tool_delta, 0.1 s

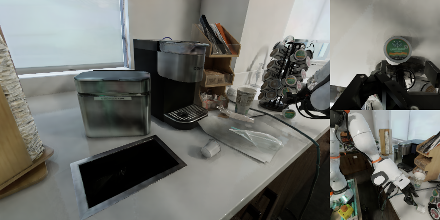R 600 282 670, 17 76 62, -96 -2 27, 61. Camera 351, 2 43 90, 100 -4 0

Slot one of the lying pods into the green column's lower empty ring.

R501494504503497502512
